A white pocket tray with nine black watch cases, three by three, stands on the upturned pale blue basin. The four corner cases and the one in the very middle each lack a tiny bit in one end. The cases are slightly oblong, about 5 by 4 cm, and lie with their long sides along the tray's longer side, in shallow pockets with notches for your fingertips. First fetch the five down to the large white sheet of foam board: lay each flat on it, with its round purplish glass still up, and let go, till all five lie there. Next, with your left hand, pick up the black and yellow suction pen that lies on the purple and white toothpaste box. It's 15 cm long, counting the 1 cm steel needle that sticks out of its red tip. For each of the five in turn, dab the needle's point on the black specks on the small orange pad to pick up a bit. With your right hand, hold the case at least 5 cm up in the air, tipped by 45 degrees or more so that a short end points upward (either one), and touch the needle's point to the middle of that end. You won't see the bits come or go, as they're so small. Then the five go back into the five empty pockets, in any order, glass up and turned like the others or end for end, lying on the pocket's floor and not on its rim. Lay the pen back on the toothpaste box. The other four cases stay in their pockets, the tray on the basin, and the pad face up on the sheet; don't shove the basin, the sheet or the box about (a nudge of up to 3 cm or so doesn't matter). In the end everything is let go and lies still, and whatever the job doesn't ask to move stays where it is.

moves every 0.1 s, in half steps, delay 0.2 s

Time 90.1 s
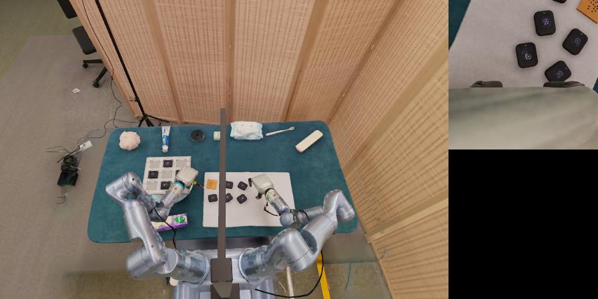C558 R531799376459590489456491589055e596710324 L457788387512599509552485584012e416694337

R432518510494490501500 L525528556510528512493
R433520500494490501500 L523532554510528512493
R434522494494490501500 L526532552508528512493
R439522487494490501500 L523532546508526512493
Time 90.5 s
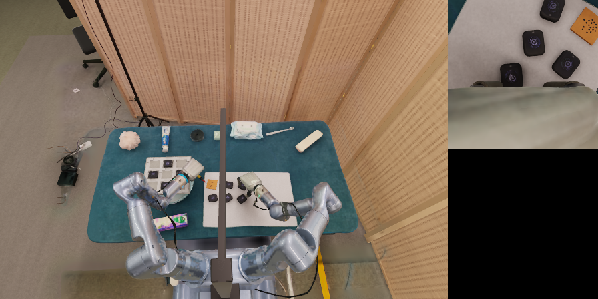C558 R518802379460590482450495586055e588713331 L462794398507599513568486572012e421698339

R452520486494492501500 L521530537508522510493
R462518486494494501500 L517526528505516507493
R479510493 L509514514503508505493
R483508494 L509514508503506505493
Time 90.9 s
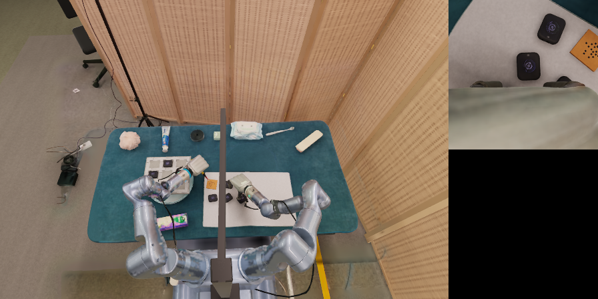C558 R508806376460589476445498584055e581716334 L466800406503599516578488561012e425705340

R482512496500498500500 L511518506502506502493
R481512494 L509520504
R485510495498496500500 L505516503502504500493
R487508495 L505512503
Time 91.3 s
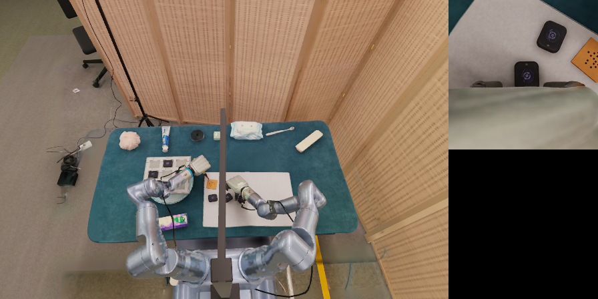C558 R504808375461588475444499583055e578718335 L467804407501599517580489558012e427709339

R494504499 L505506503
R494506499 L506506499
R494508499 L504508499
R491510496 L504508499
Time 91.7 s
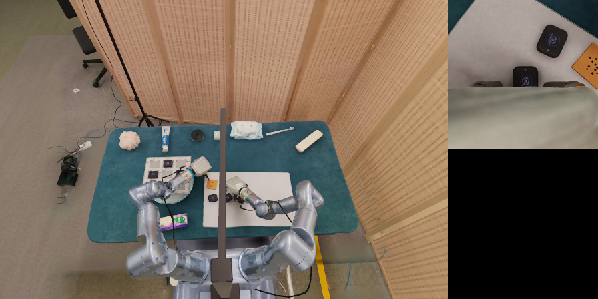C558 R503810375461588474443500582055e577719335 L468806407502598517581489557012e428712339

R490510498 L504508499
R494506499 L504506499
hold
hold
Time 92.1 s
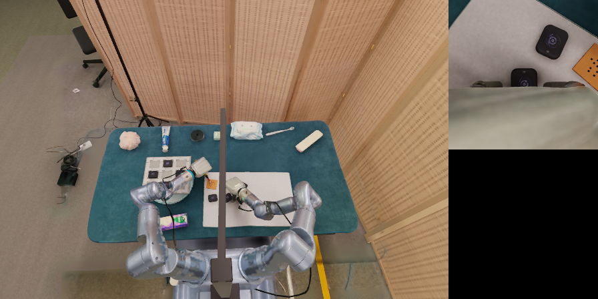C558 R501811374461588473443500582055e576720335 L468808407502598517581488557012e429714338

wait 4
L500500500
L500502498
L501504496
L500506498
L500506498
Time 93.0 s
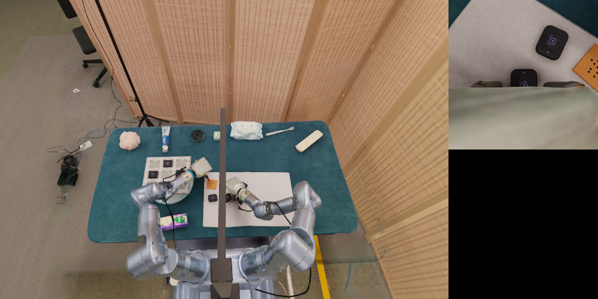C558 R501811374461588473443500582055e576720335 L468808406502598518581489557012e429714338

L500504498
L500504498
L500504500
L500506498
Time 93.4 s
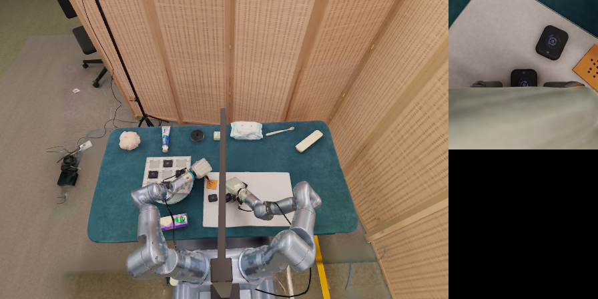C558 R501811374461588473443500582055e576720335 L468809406502598518581488557012e429715338

L502506498
L502506498
L500506498
L500500500
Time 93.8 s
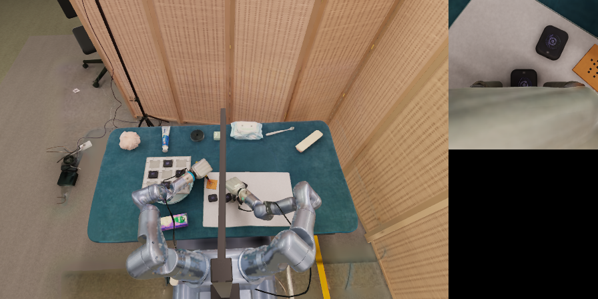C558 R501811374461588473443500582055e576720335 L469810406502598518581488557012e429716337

hold
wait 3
R500504500
R498508500
R498512498
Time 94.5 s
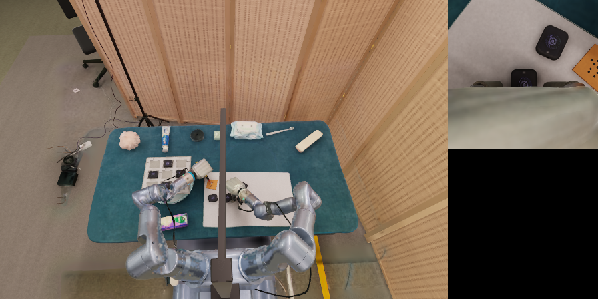C558 R501812375461588474443499582055e575721335 L469810406502598518581488557012e429717337

R498510498
R500512498
R500512498
R502514498
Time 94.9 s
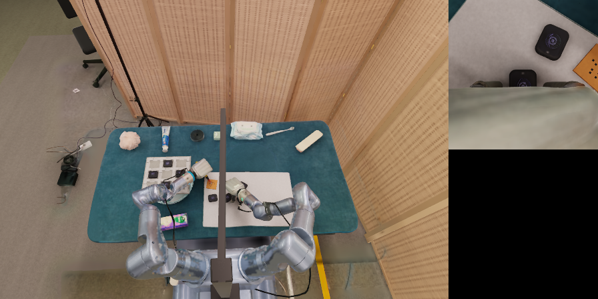C558 R501814375461588474443499582055e575722335 L469810406502598518581488557012e429717337

R502508498
R502508498
R500508498
R500508498
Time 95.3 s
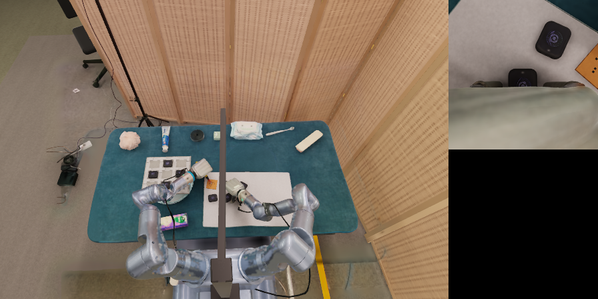C558 R501815375461588474443499582055e574723334 L469810406502598518581488557012e429717337

R500508498
R502504498
R502502498
R502502498
